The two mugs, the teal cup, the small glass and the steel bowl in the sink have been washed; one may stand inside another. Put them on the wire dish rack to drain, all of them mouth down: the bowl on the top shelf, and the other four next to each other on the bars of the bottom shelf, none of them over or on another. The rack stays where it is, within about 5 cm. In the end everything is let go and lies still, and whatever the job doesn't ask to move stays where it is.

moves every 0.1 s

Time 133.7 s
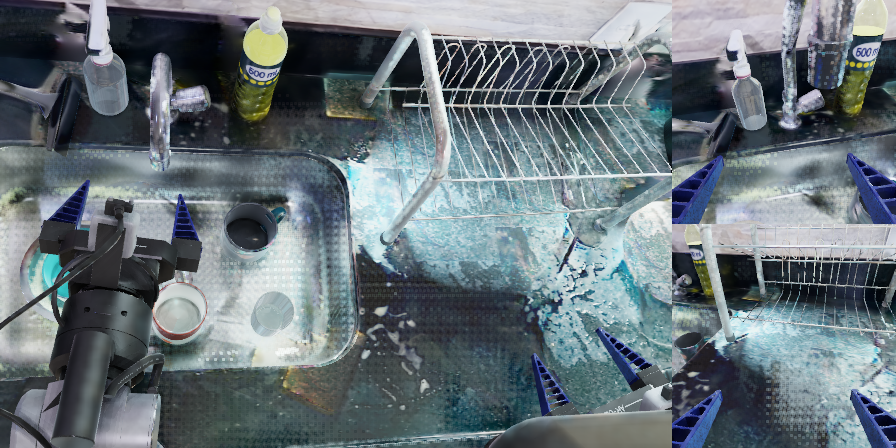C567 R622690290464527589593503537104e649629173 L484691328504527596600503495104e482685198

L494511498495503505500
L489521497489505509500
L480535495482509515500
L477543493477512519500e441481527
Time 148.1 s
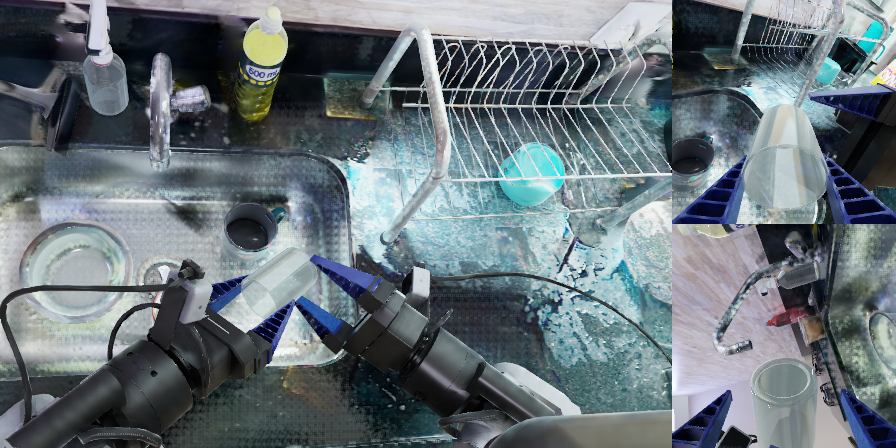C567 R534693307421503561486596476088e646674230 L526690301569525568571458444060e438655203

R488500510
R494501505500500500473
R498500502500500501473
R499500500499500500468
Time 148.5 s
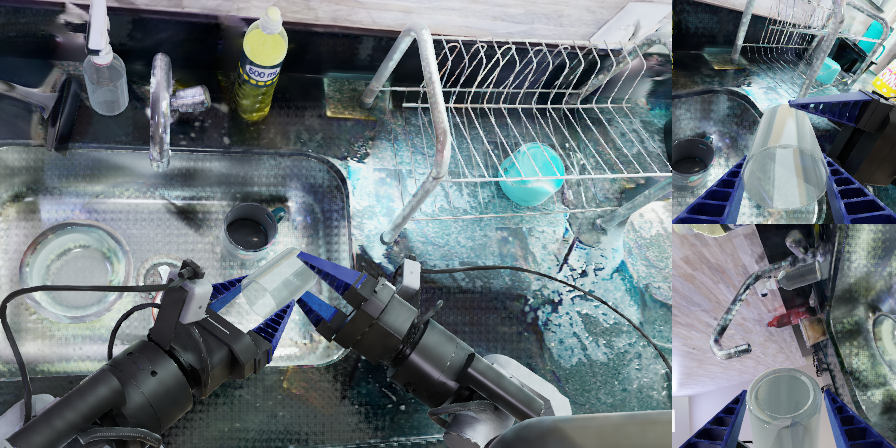C567 R531693309421503561485596476058e644676232 L526690301569525568571458444060e438655203

R499500500500500500480
R500499500500500500489 L500499499500500500525
R500500499500500500489 L500500499500500500525
R500499499500500500489 L490498490500500500518
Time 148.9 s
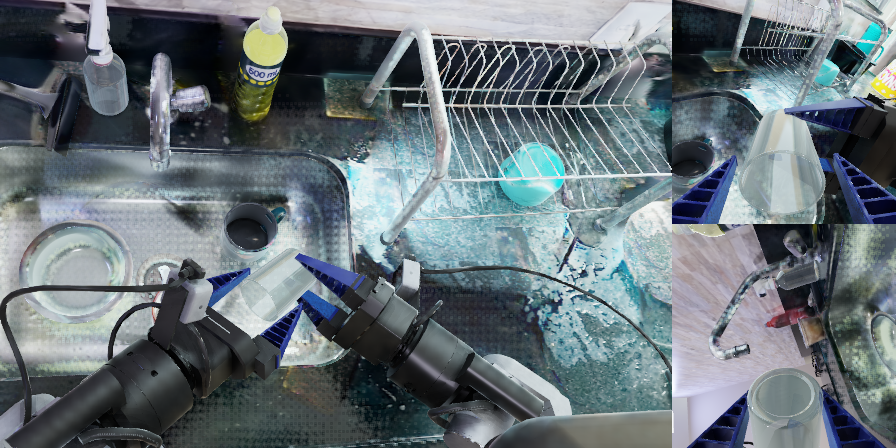C567 R531693309421504561486596476054e644676232 L526689301569524568571458443081e438655203

L481497482
R510498502506501495490 L477516482496504508511
R520498504511502489490 L475535485493506515511
R534499505517503481490 L482549506491507521515
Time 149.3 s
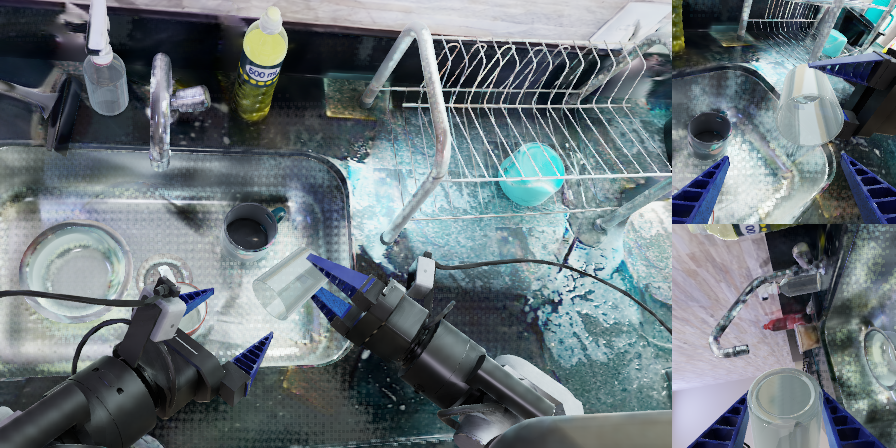C567 R537693310422505563497599488054e647674229 L517698294568539562573464442096e430639209

R542497506522503475490 L492558522489508523510
R547497507523504472490 L499553539490507523505
R547495507523504472490 L501552544488507525500
R547496506521504472490 L506542548488507525500
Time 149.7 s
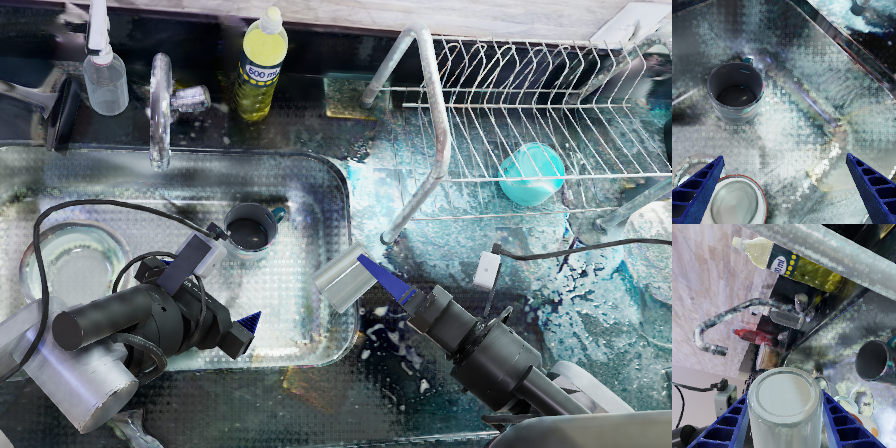C567 R556692314429511569536591522054e655666222 L516721308554572544576479439103e438653231

R548496507521504471490 L508537549487506525500
R548495508520504470490 L512529547486505526500
R548495508520504470490 L514523546486505527500
R547494509519504469490 L513514538489504523500
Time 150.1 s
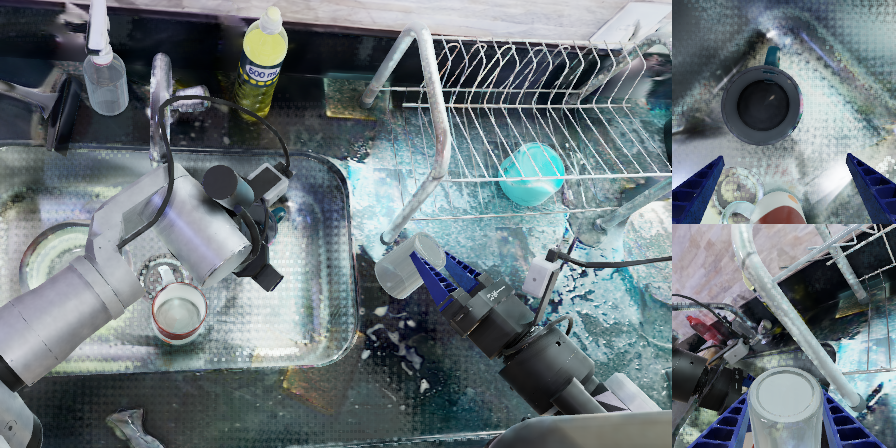C567 R573690318437515576567561543054e660659215 L520732325530592524576492436103e458657261

R548495511518505469490 L508509529491502519500
R544493511517505471490 L503506518493501513500
R542494510515505474490 L501503512496500509500
R531494508511504481490 L497503505498499505500
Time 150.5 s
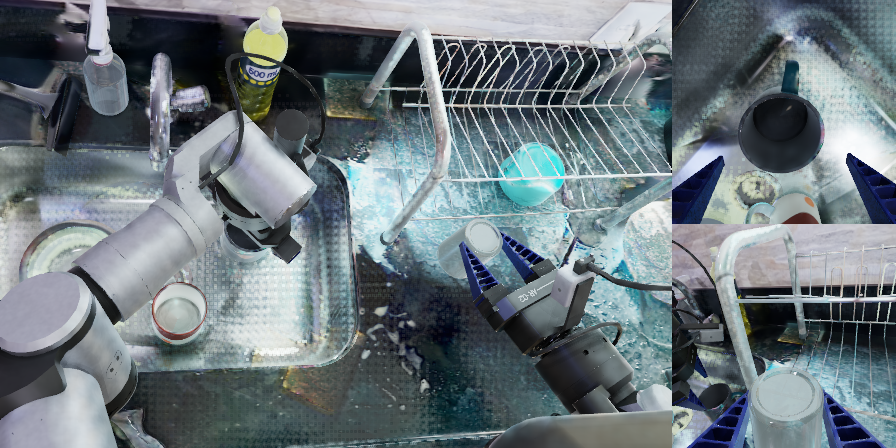C567 R591687323450517585586515548054e661655208 L523734334512598514576500435103e478653275

R522496506507503486490
R511498503504502493490 L498501499
R503499500 L499501499
hold
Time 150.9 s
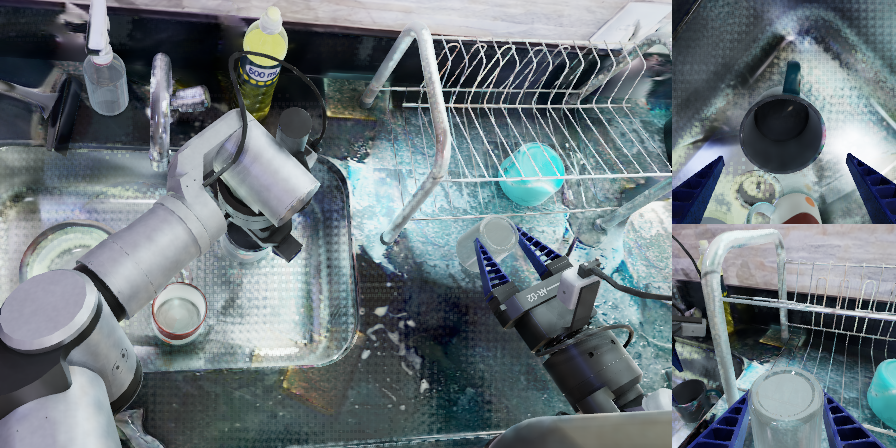C567 R597686324454517587589501546054e661656207 L522734334511598513576500435103e479653276

hold
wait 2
R497499508500499500490 L501508499
R492498516501498501490 L503516499
R488498522502497501490 L504523499
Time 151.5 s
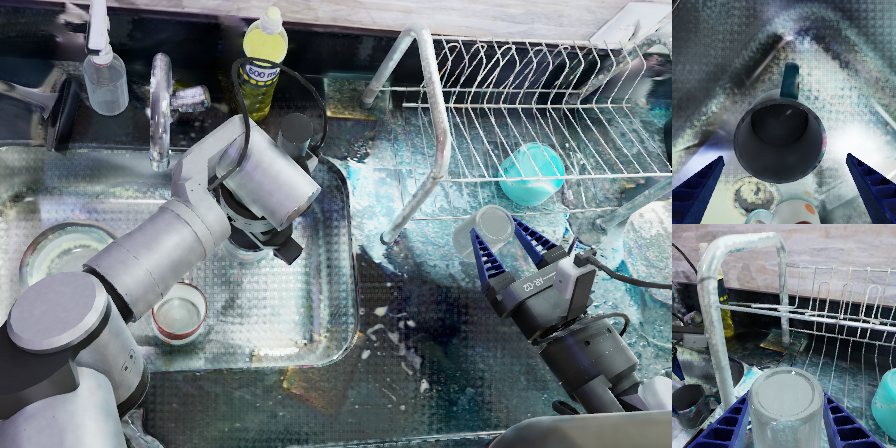C567 R595686327453516587588501547054e661656210 L523737334511598514576501435103e480654276

R487499525501496501490 L503526501
R486500527501496501490 L501522501
R486500527502496500490 L500518501
R485503525501496500490 L500510501500500500482
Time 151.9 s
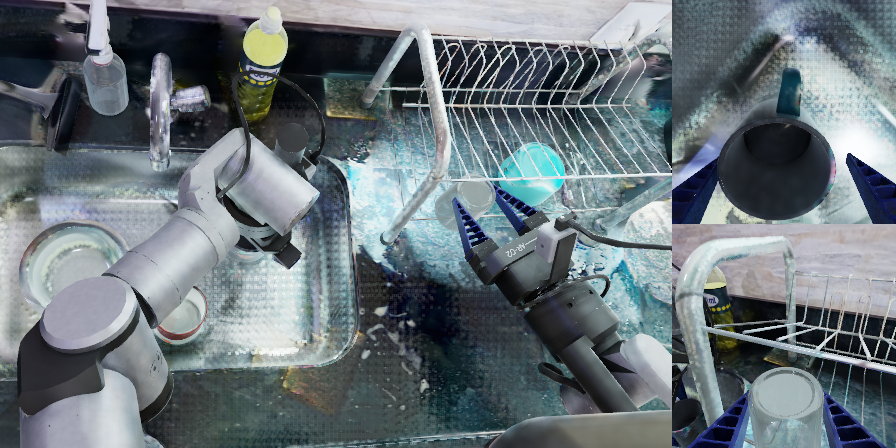C567 R589685338448513585585501552054e661660223 L524746335511599513576500435103e486656275

R486504524501497500490 L499504500500500500482
R488508521500497500490 L499501500500500500472
R488510518 L499501499499500500481
R489516517500497500490 L500486498500499499486
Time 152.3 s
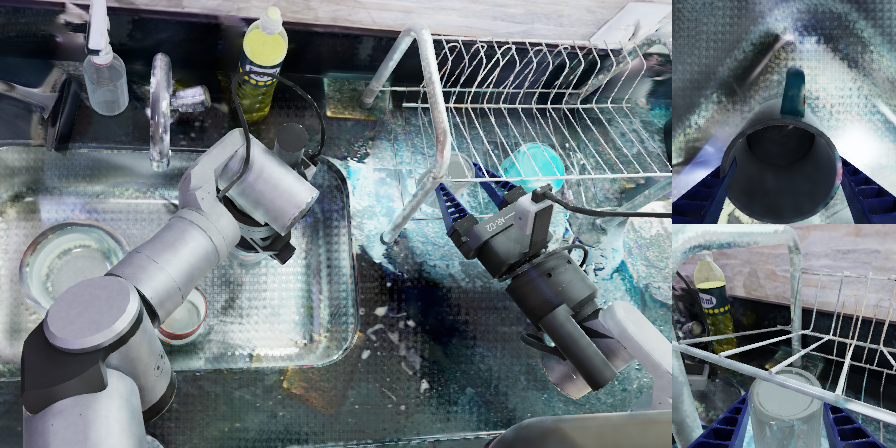C567 R583689347444513582583501556054e658663234 L524746335511599513576500435082e485656275

R488520517499497500490 L501471498500498498486
R493520512 L507459493502490487486
R495516505 L513454485504482478490
R498510501500499500514 L510457478504481474490
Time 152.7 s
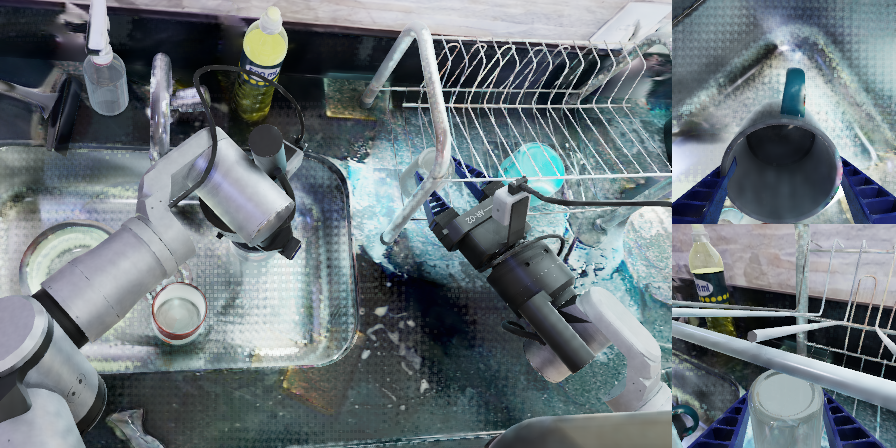C567 R580696351443513581582502558056e655666238 L526730330527594520586486451082e468657268

R500503501500499500512 L512459475504481471490
R507497491500500499508 L507459475504480470490
R513494481 L505458474504481470490e460519437
R513493470496500506508 L503457474504482470490e469518432
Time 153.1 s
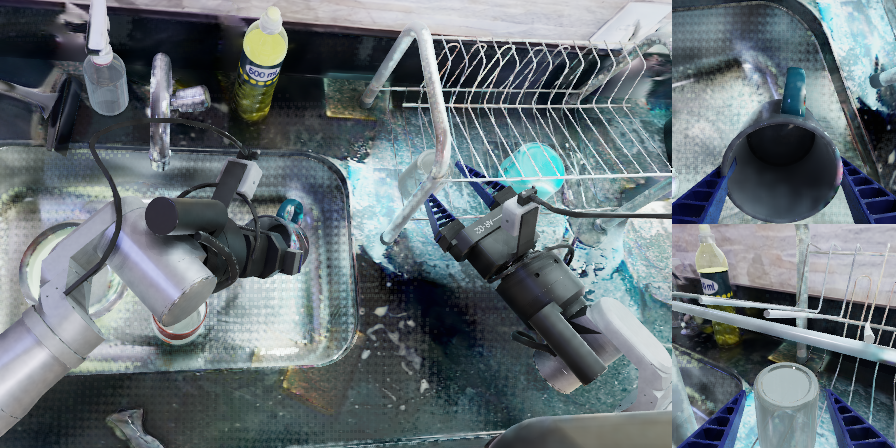C567 R583694346442513580581503558067e657664233 L529714320555574538583451474082e450663245

R511492463493499512508 L501456474504482469490
R502495464490499516511 L497456475503483469490
R492497470488499519507 L495456476503483470490
R482497471486498524512 L493457480503483473490
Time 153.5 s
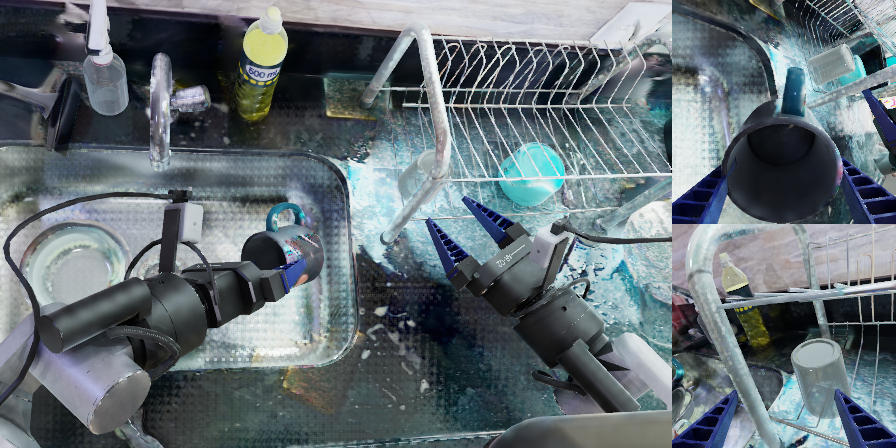C567 R583692333438511578577528557078e661660224 L529698311568547556563423487082e444666219

R477498471484498527509 L495458480503484474490
R472499472482498528512 L495467486503488480490
R470499473482498528508 L496476490502492486490
R469499474482499528512 L497486496502496493490
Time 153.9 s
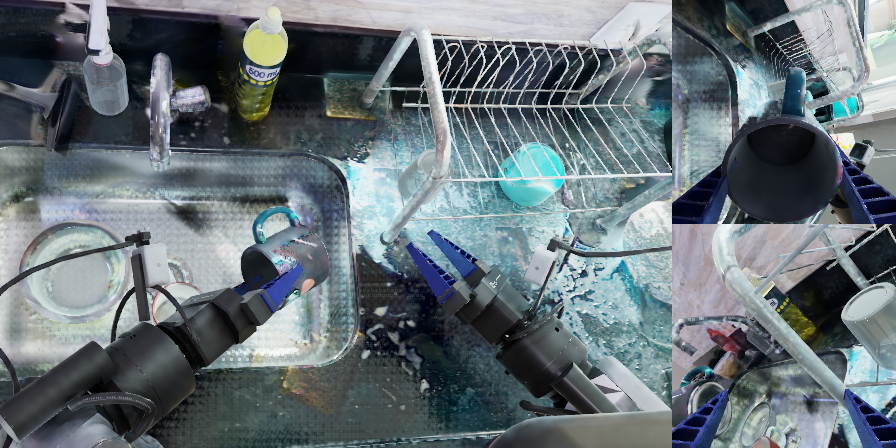C567 R572691321433505574552574543095e659662219 L527685305568523570539408493082e447666199

R468500475482499528509 L499494499
R468498475482498529506 L500497501e503503498
R468498476482498529500 L500497501e503503498
R468500477481498528500 L499497501
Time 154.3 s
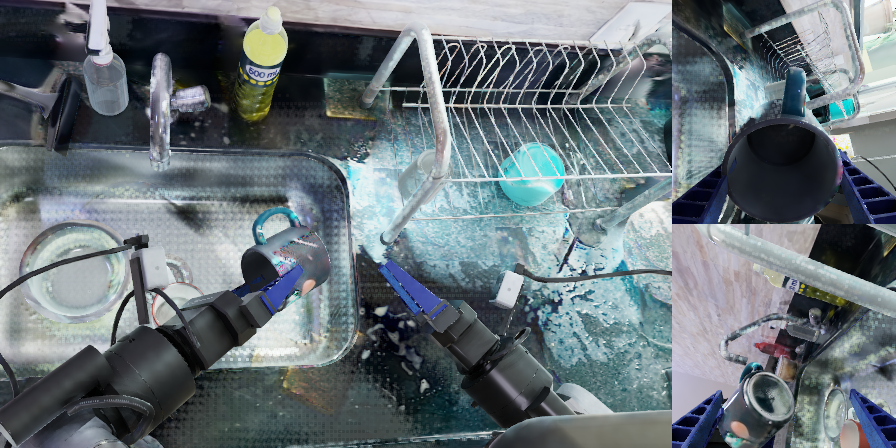C567 R560689311431497572520595523102e654666215 L527685304568522570538408492082e448666198

R468500476481498528500 L500497501
R472499478483499525500 L500498501
R474500480484499522500 L500498500
R481500486488499516500
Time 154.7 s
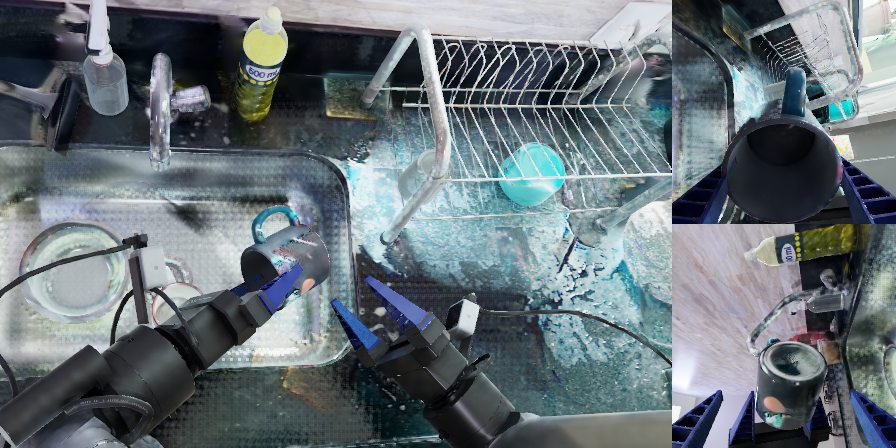C567 R548688302432491573481598495102e647672211 L527684305567522571538408492082e448666198

R486501490491499512500
R493501494495499506500
R497502497
hold
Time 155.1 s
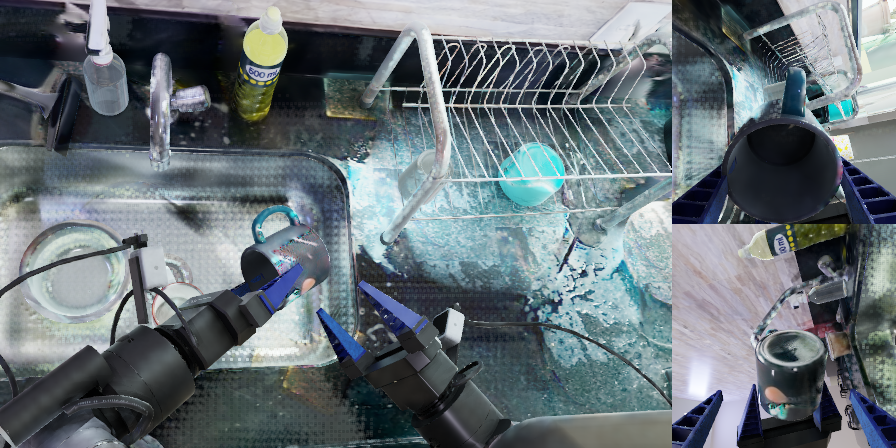C567 R545688300432490573474596489102e645673210 L527684305567522571538408492082e448666198

hold
hold
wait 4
R496499505
R492497511
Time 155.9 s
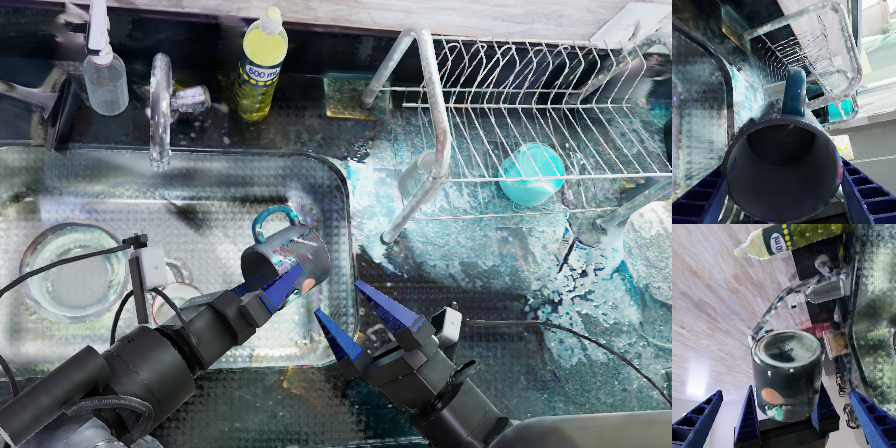C567 R544689301432491572474596488102e644674212 L527684305567522571538408492082e448666198

R486495518501500501500
R483495522
R482496522
R484496520
